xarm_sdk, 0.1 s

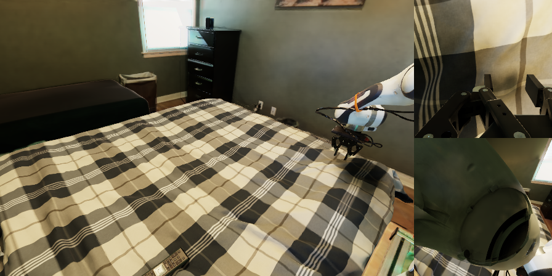R 392 -584 110, -2 2 -100, 100 0 -2, 43. Camera 180 543 713, 65 -56 -52, -63 -78 5
arm.set_servo_cartesian([392.0, -584.4, 109.8, -179.1, -1.0, 90.2])
arm.set_gripper_position(425)

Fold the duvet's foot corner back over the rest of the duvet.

arm.set_servo_cartesian([396.8, -589.3, 61.1, -180.2, 0.0, 89.9])
